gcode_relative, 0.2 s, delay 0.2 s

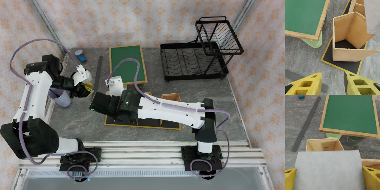R 206 95 258, 73 16 -66, 24 -97 3, 78. L 264 233 229, 20 -68 -71, -95 -30 2, 30. Camera -131 -2 854, 49 -1 -87, -2 -100 0

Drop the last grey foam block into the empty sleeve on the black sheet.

T1 G91 G1 X9.6 Y4.2 Z-2.1 A0.1 B0.1 C0.7 S74.8
T2 G91 G1 X0.0 Y0.0 Z0.0 A0.0 B0.0 C0.0 S30.8
